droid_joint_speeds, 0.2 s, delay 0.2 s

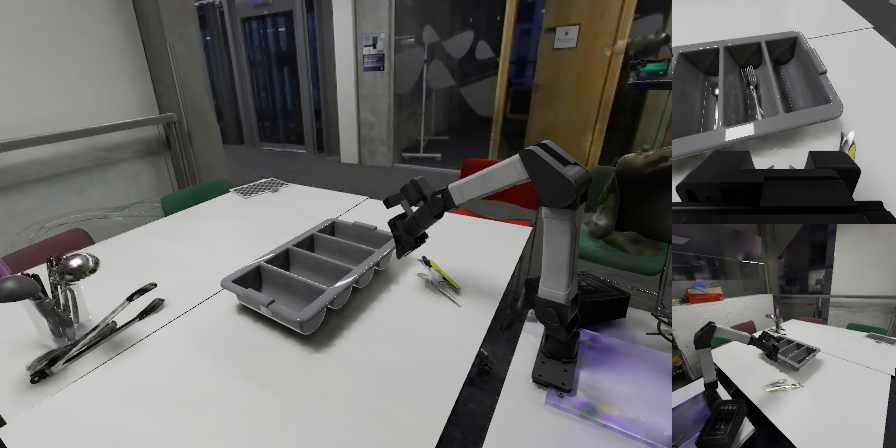R joints -13 97 64 -14 2 2, 415 -97 124, 66 -18 -73, -27 -96 0, 22. Camera 14 753 646, 55 -73 -41, -81 -58 -5

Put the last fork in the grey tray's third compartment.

[-0.09, -0.25, -0.45, 0.14, 0.06, 0.06, 0.71]
